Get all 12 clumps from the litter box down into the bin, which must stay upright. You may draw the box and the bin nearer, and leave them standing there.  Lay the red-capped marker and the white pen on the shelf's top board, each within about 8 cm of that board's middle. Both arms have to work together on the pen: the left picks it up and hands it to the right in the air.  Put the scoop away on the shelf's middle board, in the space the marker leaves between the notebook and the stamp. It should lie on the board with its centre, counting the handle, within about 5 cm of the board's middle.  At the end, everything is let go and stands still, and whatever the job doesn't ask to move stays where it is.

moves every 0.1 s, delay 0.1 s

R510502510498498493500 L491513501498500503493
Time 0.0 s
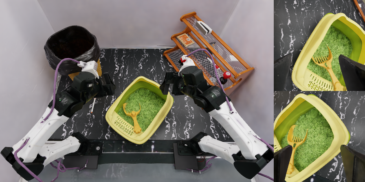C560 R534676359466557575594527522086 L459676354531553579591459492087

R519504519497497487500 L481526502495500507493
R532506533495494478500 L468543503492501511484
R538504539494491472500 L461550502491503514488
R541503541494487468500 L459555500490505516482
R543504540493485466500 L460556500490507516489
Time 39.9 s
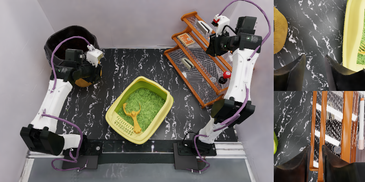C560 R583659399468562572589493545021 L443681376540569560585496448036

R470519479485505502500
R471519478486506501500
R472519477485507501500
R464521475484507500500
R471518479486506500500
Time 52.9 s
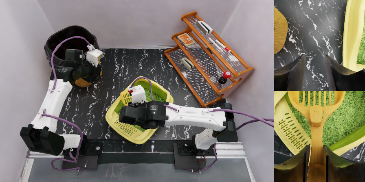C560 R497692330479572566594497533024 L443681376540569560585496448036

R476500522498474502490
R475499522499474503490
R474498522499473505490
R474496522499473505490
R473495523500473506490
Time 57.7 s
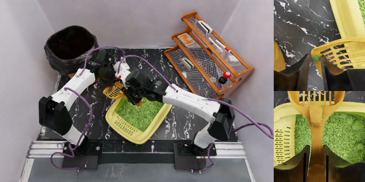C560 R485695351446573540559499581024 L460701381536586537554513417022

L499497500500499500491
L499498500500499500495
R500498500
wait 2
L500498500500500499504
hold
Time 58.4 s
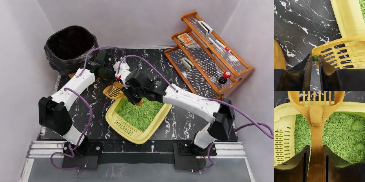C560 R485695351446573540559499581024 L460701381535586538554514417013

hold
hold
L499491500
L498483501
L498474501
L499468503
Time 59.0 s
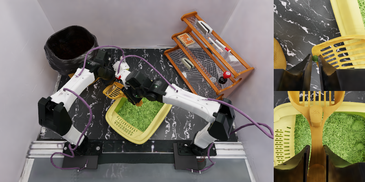C560 R485695351446573540559499581024 L460699381535586538554514417013

L498474501
L497481499497500501500
L497494498496500501500
L498502499495500501500
L498508500495500501500
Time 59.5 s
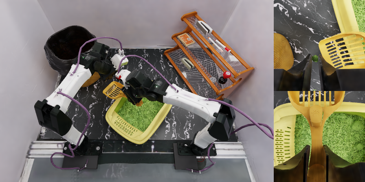C560 R485695351445573541559499581024 L460687382537583541555516418013

L499508501496500501500
L500507503496500501500
L500506504497500501500
L500506504
L500504502
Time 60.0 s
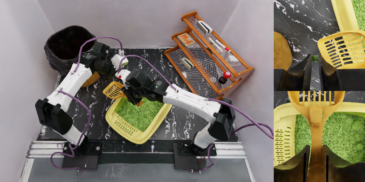C560 R485695351445573541559499581024 L459688381536585539555515418013

hold
hold
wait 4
R500490500 L496484503
R500480500 L491469507
R502472501502507500490 L487448510504499493500
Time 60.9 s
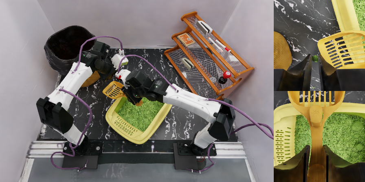C560 R485693352445572541559499581024 L459687383536585538555514417013

R506473501503513499490 L485439507506497487500
R513492503503523496490 L491445497509495477500
R517504503504530495490 L500451492513494469500
R523511509505536495490 L506455490517492463500
R529513516507539496490 L509448494523489458500
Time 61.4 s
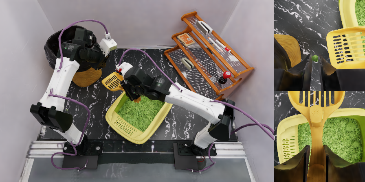C560 R485683353450567555572498569024 L453668386548572550563511423013

R540515527507542496490 L500441511527484458500
R549518534507543495490 L489440525529480459500
R558521538506543495490 L467449544525475468500
R564522542506543494490 L451460555521471477500
R569522544506543494490 L438469561516469485500
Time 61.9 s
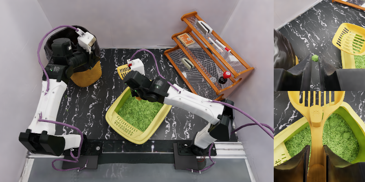C560 R497683363477561576595497531024 L446654389555532577582499443013

R569520542506541494490 L432481562512468490500
R567521540506540494490 L427495560507469493500
R567522539505540493490 L424498556505469495500
R566523538503540492490 L430493545506473497500
R566523536501540492490 L439490537507477499500
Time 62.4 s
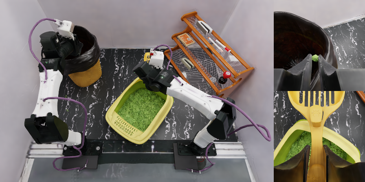C560 R520685380514555582598501483024 L421655409527524593596494474013

R566516535500539493490 L455488526507482500500
R567507533500539495490 L467488520506486500500
R570503531498538495490 L480487512506490499500
R572503528495537494490 L487486508506493499500
R572507524495531491490 L491486505506494499500
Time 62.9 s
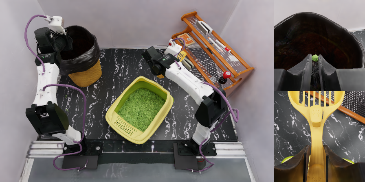C560 R542687396547555568579507440024 L408656417512524596599495489013

R571510520495526488490 L492487504506495499500
R568512516497517485490 L492487504506495499518
R564509517499511483490 L493487504506495499518
R559510519500507483490 L494490503505496499515
R556512519500504483490 L496493502503497500500
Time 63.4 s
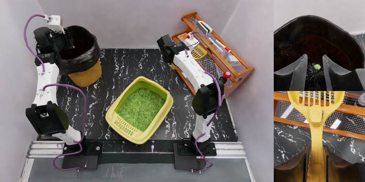C560 R566688406566553553560505420024 L407654418509521597599494492030

R549510518501502486490 L513496491501501500500
R545510516501501488490 L529498481499504500500
R538509513500500491490 L552497464497508500507
R535511511499500492490 L572496449496512500507
R528513508498499493490 L582498439494513501509
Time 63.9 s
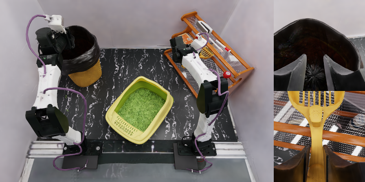C560 R582694413572546552558502418024 L409652416508518598600495493032

R522515505497499495490 L580505436491513501505
R517516503497499496490 L574523438487511502505
R514517503496499497490 L569541441482510504500
R511516499496499497490 L564560444478509506500
R508514497495499497490 L558569446477508509500
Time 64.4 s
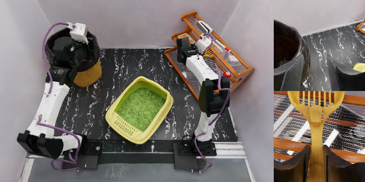C560 R591697418573543553558504418024 L446647392529519594596495471043

R505514495494499496490 L553575446476507511500
R504512494494499497490 L549576446477506512500
R504512493494500497490 L548574445478506512500
R504513492493500497490 L546573445479506512500
R504511492494500497532 L545572446479506512500
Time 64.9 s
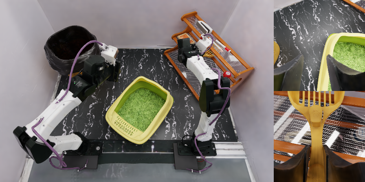C560 R591698418573542554559503419024 L471667373540542581590496457043

R504508494495501497532 L546574448479506513500
R503506495496501498530 L546577448479506515500
R503503497498501499500 L545577447480506515500
R502502497 L537568452482505514500
R502502498 L529560457485505512500
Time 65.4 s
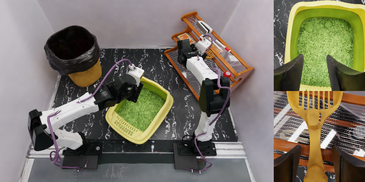C560 R592700417573543553559500419055 L494688354545562565584495447043

R501502498 L516546468488503511500
L509534475491502509500
L500523483494501507500
L495515488496501506500
L493510490497501506500
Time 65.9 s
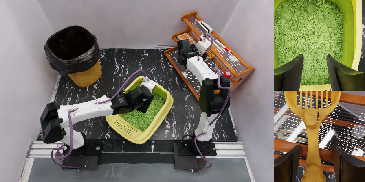C560 R592700416573543552559498419055 L503700345543571556583494444043

L492509490498501506500
L492509491498502506500
L492509491498502506500
L492509492498502506500
L494507494499501505500
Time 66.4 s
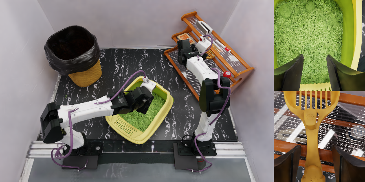C560 R592700416574543552558498419055 L502701344542572555583494444043

L495506496499501504500
L497504499
L498502501
L499502501
hold
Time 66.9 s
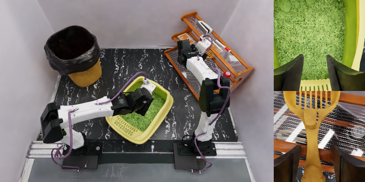C560 R592700416574543552558498419055 L501702343540574554583496444043

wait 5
R495491497 L501515501
R490483494 L501529500
R485473489 L502549499
R479464487 L505560499
R470460479 L509560501502501496500
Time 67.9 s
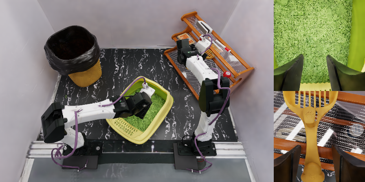C560 R591698415574544551558497418055 L498713342536577552583499444043

R466458471 L513556502503501494500
R465458460500498500500 L517541503504501492500
R467456452501497500500 L519529504504501491500
R481460441500491500500 L518515504504501490500
R493464435501486501500 L516508504504501491500
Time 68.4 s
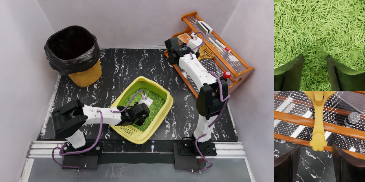C560 R576689407571545554562496422055 L497737341534578552583501444043

R507474431499481501500 L513501503503501493500
R511481435499477502500 L510499501502501495500
R506487443498472503500 L506499500501501497494
R502493448497469503500 L504499499501501498494
R500495450496468503500 L503499499500501499488
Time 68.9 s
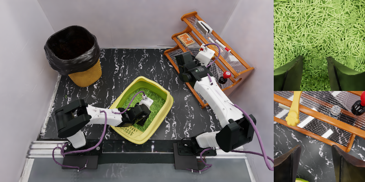C560 R579681380559546567576497435055 L500738342539575554583497444040

R501496449496467503500 L503499499500501499488
R499497452496468502500 L503499498500501499488
R498500453495468501500 L503499498500501499488
R494504463494472500500 L502488498500501499488
R492508472493476499500 L501476499500501500488
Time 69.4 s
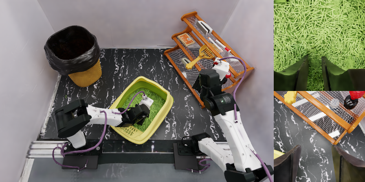C560 R582676362537546580590501457055 L501738342540574554583497444023

R488511485493481499500 L501470499500501500488
R487510494494485499500 L502462500500500499494
R488510499495489500500 L505465501501500497494
R490506500497492500500 L504474501501500498494
R492505500498493500500 L502483500500500499504
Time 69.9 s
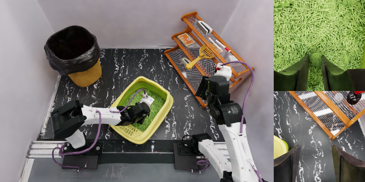C560 R582677355525549583596500471055 L501733342539575554582497443022

R493504500499494500500 L501486500
R494503500499495500500 L503485501
R496501500500497501500 L505484502
R498499501 L505484502501500497500
R499498501 L503488502501500497500
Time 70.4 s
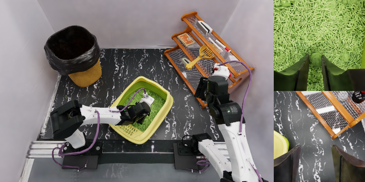C560 R580679355521551583597499477055 L500731342539575553582498443022

L501494500
hold
R501498501 L499502500
R501498501
R501498501
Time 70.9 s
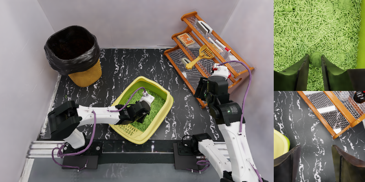C560 R579679355520552583597499477055 L501728342540574554582497443022

R501498501
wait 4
L500483501
L499465502
L497438504501499499500
L494418505502499498500
L479413511506497497500
L465419518508496498500
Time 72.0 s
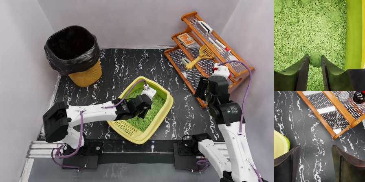C560 R579678355520551584597499477055 L504709343544570556582494443022

L448431528512493498500
L442435536516492497500
L442434539519492494500
L445430541521493492500
L448428542522493491500
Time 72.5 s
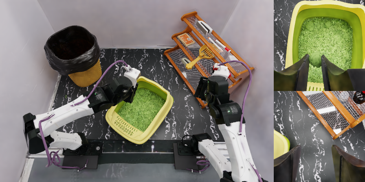C560 R579678355520551584597499477055 L489683353545557568586493449022

L453427543523495490500
L453432546522495491500
L451438549521496491500
L447449553518495493500
L445459555515496495500
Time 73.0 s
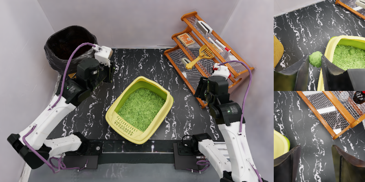C560 R579678355520551584597499477055 L462659373535532588593495464022

L445468556513496496500
L446476560511496498500
L446485561509496499500
L444487561508496499500
L441489559508495499500
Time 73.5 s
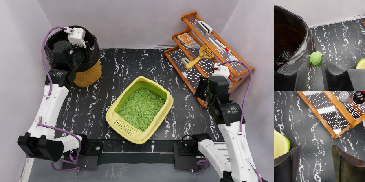C560 R579678355520551584597499477055 L437652393522523595598494479022

L438492557507494500500
L444496550506495501500
L449498544505495501500
L464498532505497501500
L474495524505499501500
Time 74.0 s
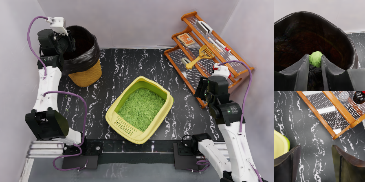C560 R579678355520551584597499477055 L412654413508523597600493493022

L487492515505501501500
L495489510505502502500
L498490508505502502518
L499492507504502501518
L499493507504502501515
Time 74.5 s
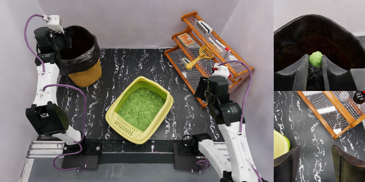C560 R579678355520551584597499477055 L406655417505522597600494496031

L500493507504502501500
L499495506503502501500
L499497504
L499499502
hold
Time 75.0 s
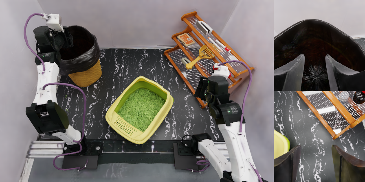C560 R579678355520551584597499477055 L406653419507519598600494494039

hold
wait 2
L513500489499501500500
L526499479498503500500
L546498462497506500500
L562497446495507500500
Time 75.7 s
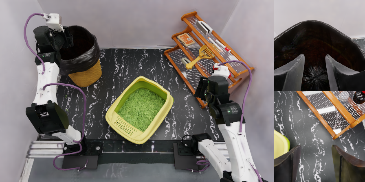C560 R579678355520551584597499477055 L408652418508518598600495493039

L571499435494508500500
L570502433492507500500
L563519435488505500500
L559534439483504501500
L554553442478502502500
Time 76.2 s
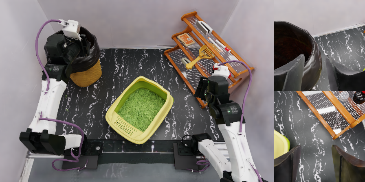C560 R579678355520551584597499477055 L437644396525517595597497475039

L550563443475501504500
L545570443474500506500
L541572443473499507500
L538572443474498508500
L536571443475498509500
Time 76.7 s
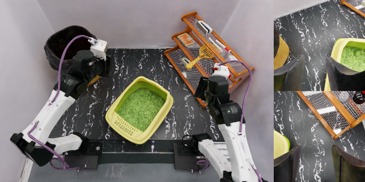C560 R579678355520551584597499477055 L462660375536539585593495463039

L536570444476498509500
L536571445476498510500
L537572447476498511500
L537572446476498512500
L535569447478498512500
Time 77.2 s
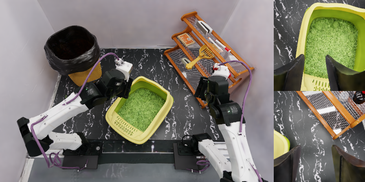C560 R579678355520551584597499477055 L483679354541561568589492454039

L533565447479498512500
L527555454483498510500
L522545460485497509500
L514530470489497506500
L509520477492497504500
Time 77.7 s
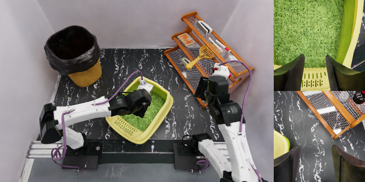C560 R579678355520551584597499477055 L499700336536579550587492451039

L501511484495497503500
L496506489497497503500
L494504492498497503500
L493504493498498503500
L492505493498498504500
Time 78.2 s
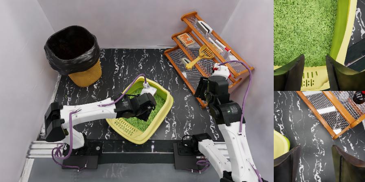C560 R579678355520551584597499477055 L502703333535581547587489452039

L492505493498498504500
L492505494499499504500
L494504497500499503500
L496502500
L497501501
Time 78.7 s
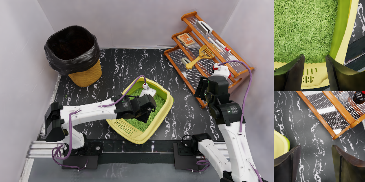C560 R579678355520551584597499477055 L501703331533583545588490453039

L497501502
L498501502
L499501502
hold
hold
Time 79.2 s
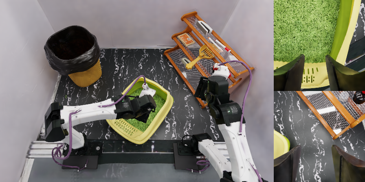C560 R579678355520551584597499477055 L500704331532583546588491454039

hold
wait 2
L500510500494500502500
L499520500489500505500
L499531500482500507500
L499538498477500509500
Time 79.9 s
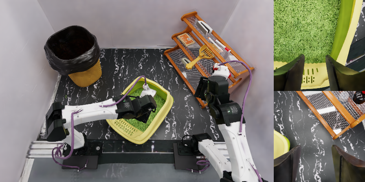C560 R579678355520551584597499477055 L501706331530585544589492454039

L499537497474500509500
L502533494473501507500
L503530492473501506500
L502530491473502506500
L501533490474502506500
